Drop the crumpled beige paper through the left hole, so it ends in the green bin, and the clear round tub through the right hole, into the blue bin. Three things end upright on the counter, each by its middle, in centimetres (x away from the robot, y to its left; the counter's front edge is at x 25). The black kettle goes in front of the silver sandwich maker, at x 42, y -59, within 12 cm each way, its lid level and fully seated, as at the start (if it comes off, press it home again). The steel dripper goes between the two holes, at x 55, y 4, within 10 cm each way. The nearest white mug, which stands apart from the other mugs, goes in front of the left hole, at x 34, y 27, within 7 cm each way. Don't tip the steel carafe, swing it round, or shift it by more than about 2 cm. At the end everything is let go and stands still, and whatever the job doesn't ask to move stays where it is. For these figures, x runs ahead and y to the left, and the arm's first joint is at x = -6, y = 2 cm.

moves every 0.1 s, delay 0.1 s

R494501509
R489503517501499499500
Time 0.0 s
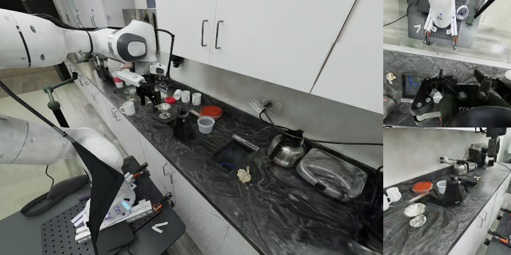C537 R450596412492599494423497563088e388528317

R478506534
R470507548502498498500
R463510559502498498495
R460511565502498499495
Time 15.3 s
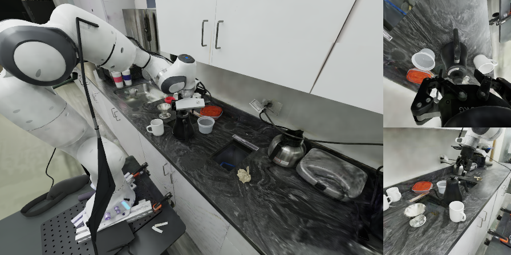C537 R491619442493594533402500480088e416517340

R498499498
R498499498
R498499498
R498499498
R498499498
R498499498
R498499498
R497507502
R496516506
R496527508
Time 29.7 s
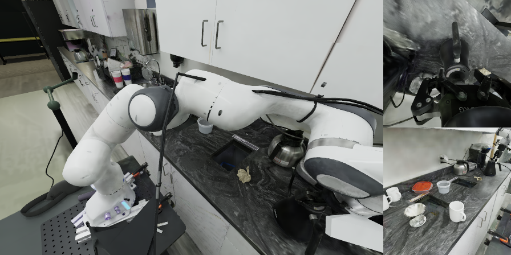C537 R599623310512594530405502532088e482552342

R480456513503509502500
R474456532502514503500
R464464554503518504500
R458472568503520503500
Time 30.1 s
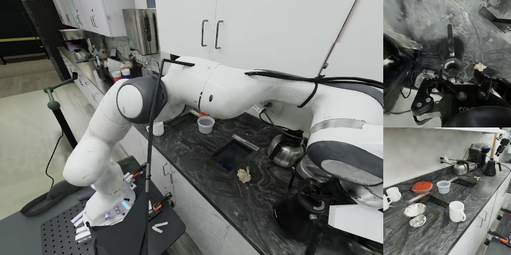C537 R595611314514595529409501541088e475544344

R453483575503522502468
R448492576504523502468
R446499575505523502460
R445502574505523501470
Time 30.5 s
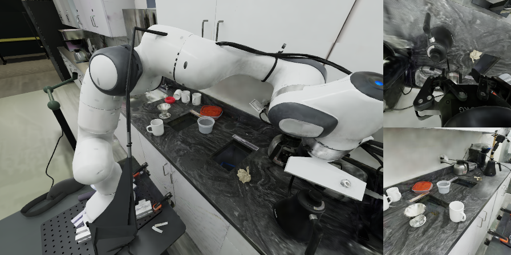C537 R585606335518595525419500559067e458530352

R446503572505523500478
R447503571505524500487
R449503570506524499500
R452502569506524499500
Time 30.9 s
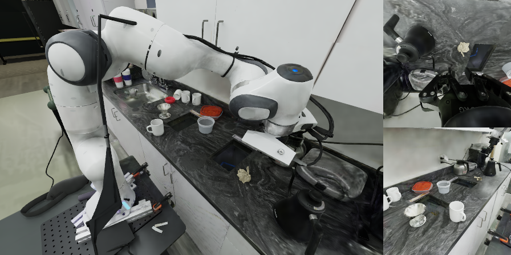C537 R571610357522595521434498575045e440521350

R454502567506524499500
R457503564505524499500
R459505562504525498500
R462506560504525498500
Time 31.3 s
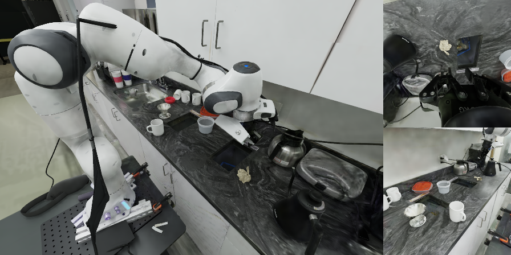C537 R557614380526595519450496587045e429518344

R464508560504526498500
R465510558504526499500
R468512556503526499500
R470513555503527499500
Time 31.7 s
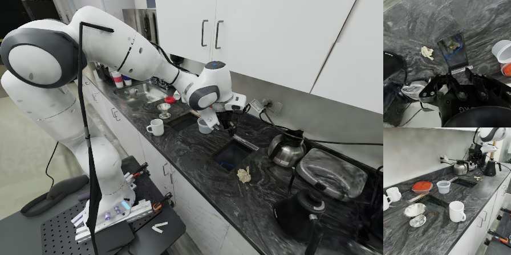C537 R543619401530594515469495595045e424518344

R473514554503527499500
R475516554503528499500
R478519555503528499500
R481522556502527500500
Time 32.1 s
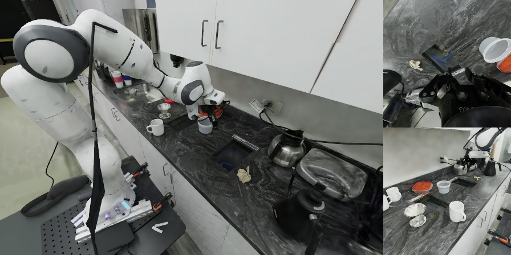C537 R530624421533594510490493599045e423518348

R483525558502527500500
R485525560502527500500
R489524559502526500500
R491523556501525500500
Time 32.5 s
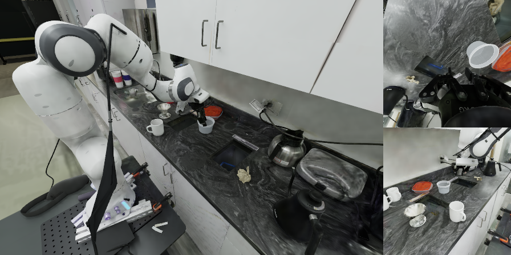C537 R518632439535593506511489599045e426519356

R498519544500522500500
R504514534499519500500
R511508520498514500500
R516502509498511500500
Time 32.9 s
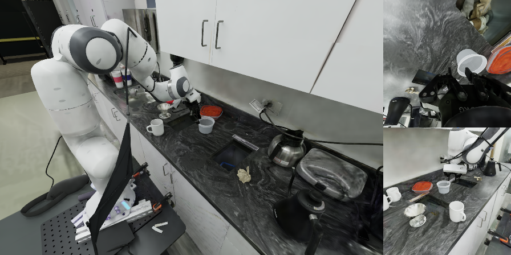C537 R512637451535593503524488596045e430520364

R518499502498509500500
R517498499498508500500
R516498499498507500500
R515498498498507500500
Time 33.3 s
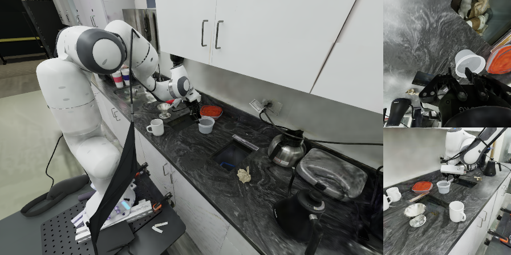C537 R513637451535594501526489596045e431521366

R514499500499506500500
R511499501500504500500
R507500501
R503500500
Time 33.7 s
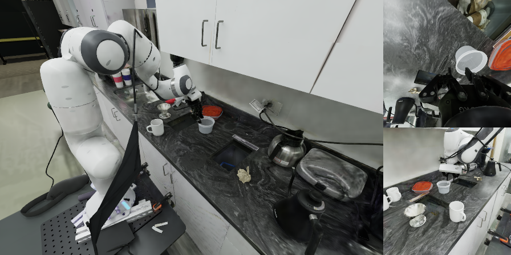C537 R517637451535593499531490594045e432522367

hold
R497499500
R497499499
R497499499
R497499499
R498499499
R498499498
R498499498
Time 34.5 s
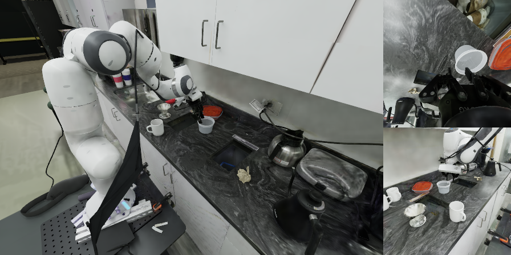C537 R517637452535594499531490594045e433522368

R498499498
R501506499
R503514501
R507523501
R510530502
R513534504
R514534505
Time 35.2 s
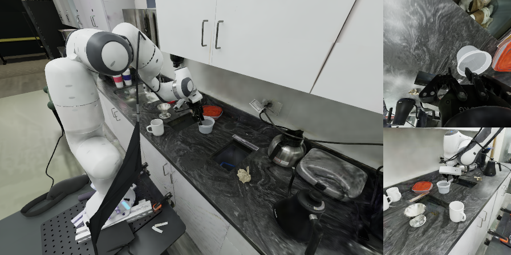C537 R518643450535594497532491594045e435523370

R514531506
R514527507
R512518508
R511511508
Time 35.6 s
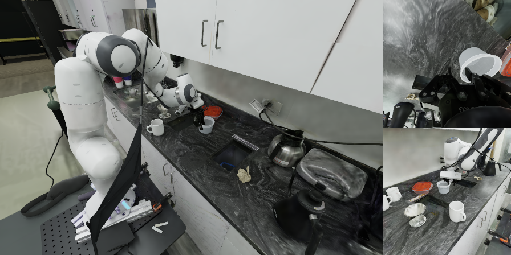C537 R519650450534594497532492594045e438525373

R510506509
R509504508
R509504508502499498460
R508504508502499499460
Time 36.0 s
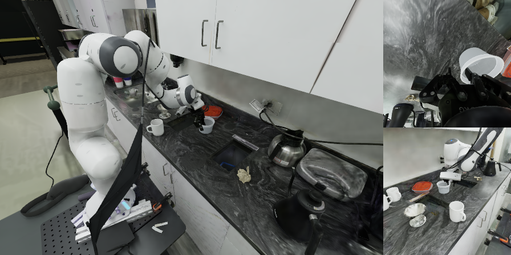C537 R520650450535594497532491594042e440526374

R507505506501499499460
R505504505501499500468
R502503504500500500477
R500501502500500500486
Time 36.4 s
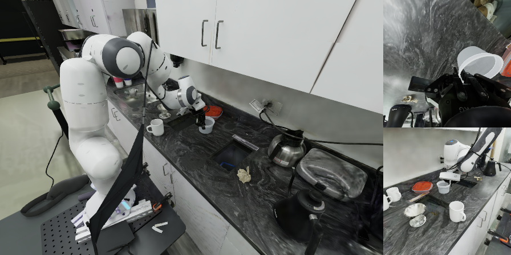C537 R522652452535594499531489594006e441527375

R499492501500500500495
R497486499
R497476498
R497468497
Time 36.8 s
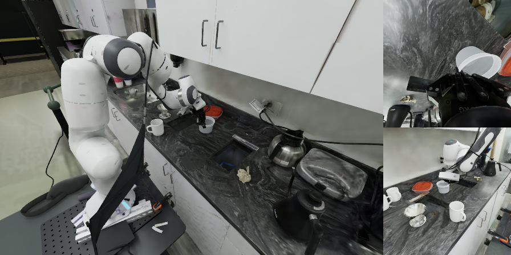C537 R523650453536593500531488594004e440526375

R495466494
R492467492
R490476491497500502497
R489484491497500502497
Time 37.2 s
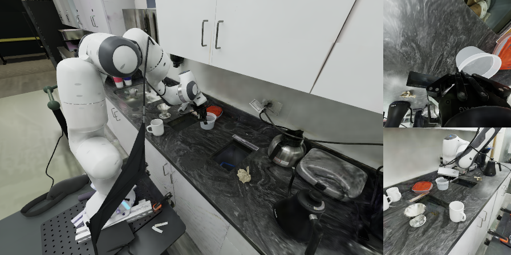C537 R525643454538593500531487594004e439525373

R489490492498500503497
R489494492498500503497
R490494492498500503497
R490494492498500503497
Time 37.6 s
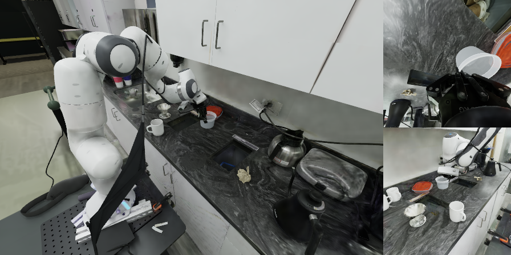C537 R524642454538593500531488594004e438525372

R491494493498500503497
R493495494
R495497496
R497500496
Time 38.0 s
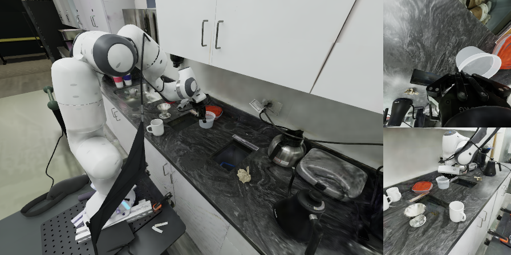C537 R522640453535594498531490594004e437524371

R499502497
R500502498
hold
R502500501
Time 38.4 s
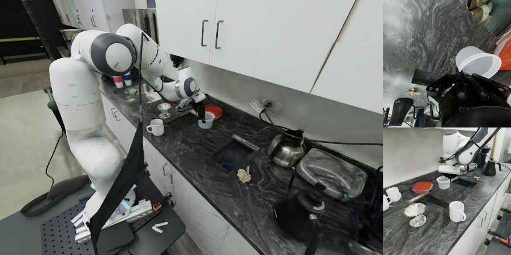C537 R522640452535594498531491594004e436524370

R502500502
R502500502
R501500502
R501500502
R501500502
R501500502
R506497492501503499497
R511494482501505499497
R520490463501510499497
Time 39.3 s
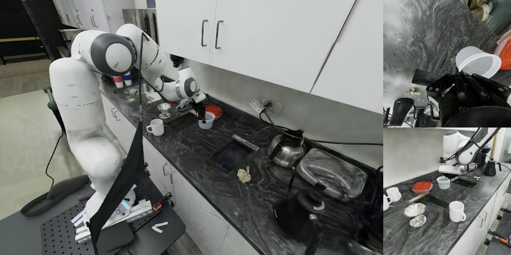C537 R523640450535594498532490594004e436523369

R525488447500514499497
R529490433500517500497
R529493426500519500497
R528499424500520500497
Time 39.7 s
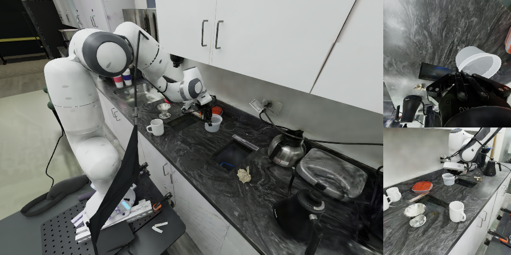C537 R533637434535593494545489589004e436522365

R526503424500521500497
R526509425500521500497
R526513427500521500497
R526518434500520500497
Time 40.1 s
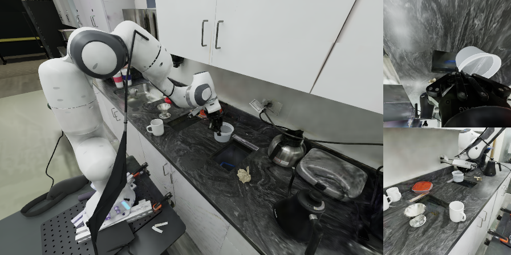C537 R543638411532594487561490578004e437521361

R525523440500519499497
R519531460500514499497
R515539476500509499497
R510544491500505498497
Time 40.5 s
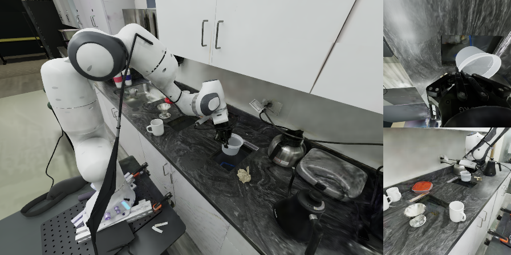C537 R548644395529594482573491568004e441522360

R507547498499503498497
R506543501
R506539500
R507526500
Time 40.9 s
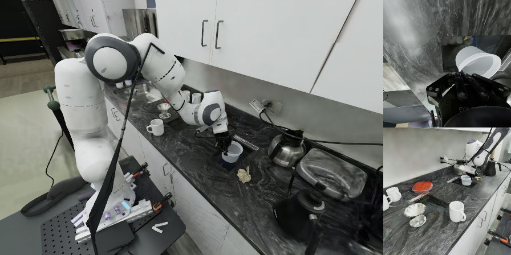C537 R548656395528594482574491566004e446525363

R507515500
R507507500499500497497
R508502500499500497497
R508502500499500497537
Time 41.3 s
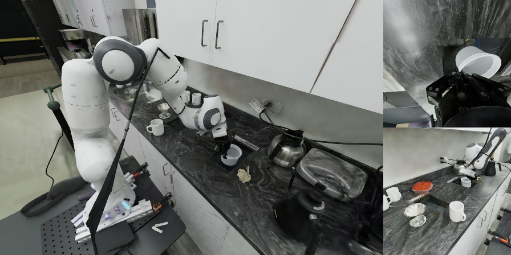C537 R548660395528594482574491566004e449527365

R507502500499500497537
R506503500499501498534
R504503501499501499525
R503503502500500499517
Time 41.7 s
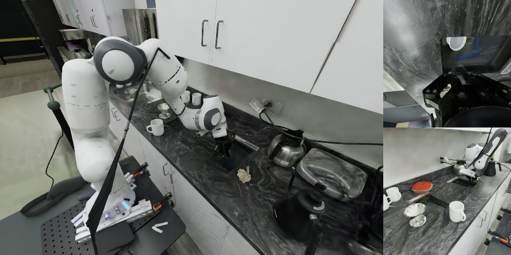C537 R549660394530594481574490566032e449527365

R502502502500500499508
hold
hold
hold
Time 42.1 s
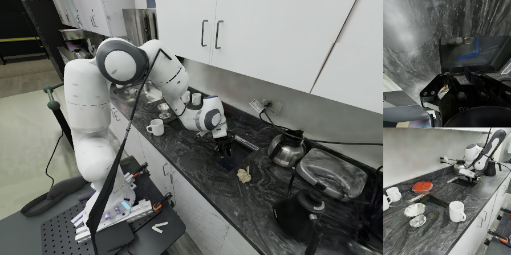C537 R550660395530593481574489566041e449527366

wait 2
R500489499
R500479500
R502472500500492501500
R501467499500484503500
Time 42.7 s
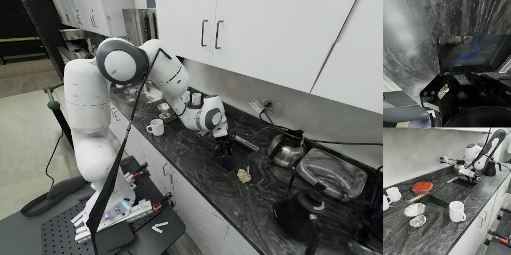C537 R552658396532593482573488567041e449527365

R501465496499474505500
R502465495500467506500
R502467492500462506514
R503470491501459506513
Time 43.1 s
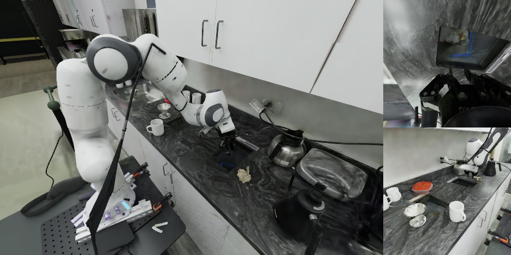C537 R556649395533594489551492585043e446525362

R502475485500457506540
R502480481500456506536
R501486477500456505534
R501490475500455504527
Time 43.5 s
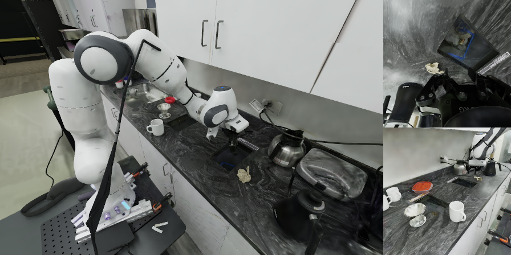C537 R559643390529596501513495599070e444523357

R500494474499455504518
R500496474498455504510
R500498475498455504500
R500500476498455505500
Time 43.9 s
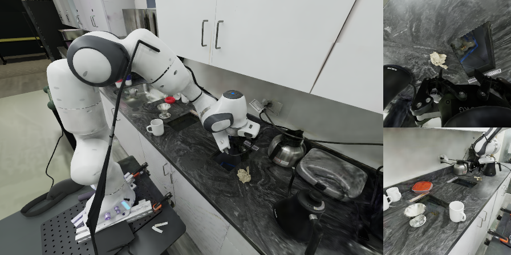C537 R561642380524597510470498595088e445523354

R501502478498455505500
R503505478498456504500
R506506478498456504500
R507507478499456504500
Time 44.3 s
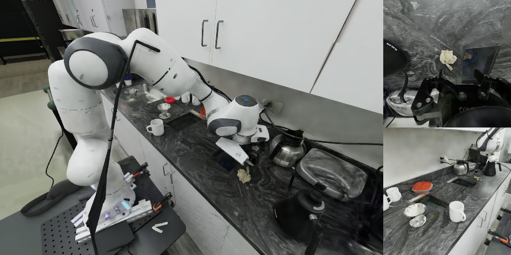C537 R562643371516598513433501574088e448524352

R507506482499459503500
R507505485500462503500
R505503492501469503500
R504502496502476502500
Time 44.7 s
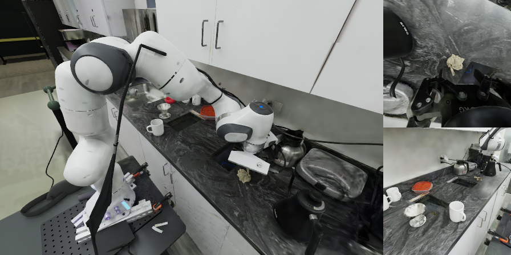C537 R564645363509599513410502544088e452526350

R502500501503484502500
R500499505503490502500
R498498507503494502500
R498498508503496502500
